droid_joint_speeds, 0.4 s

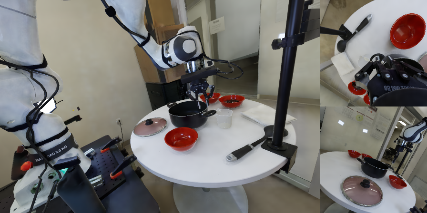R joints -41 29 25 -115 -27 142 -32, 586 -189 165, 1 -10 -99, -57 81 -9, 32. Camera 128 -522 399, 51 80 -33, 77 -59 -23

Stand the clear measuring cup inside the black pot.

[0.05, 0.48, 0.03, 0.82, 0.11, -0.54, -0.32, 0.64]
